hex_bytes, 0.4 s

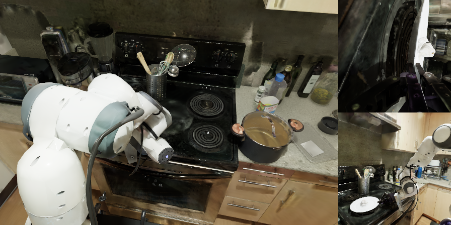R -179 789 721, -51 41 76, -22 -91 34, 7. Camera 877, 0 69 73, 100 -1 0

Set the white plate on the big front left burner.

80E8087F680B7EF80BA43
